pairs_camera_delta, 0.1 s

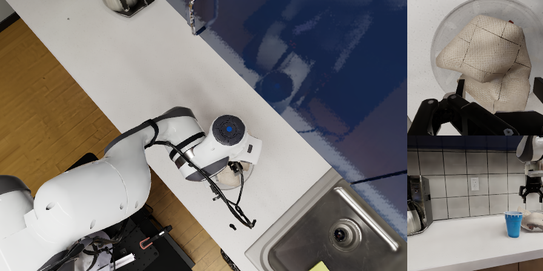R 70 58 1038, 5 21 98, -46 -86 21, 87. Camera 1174, -1 -23 -97

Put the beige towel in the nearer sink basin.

position x=+1 y=+4 z=+16 rotation rx=-0.2 ry=-0.1 rz=+0.1 grip=+1
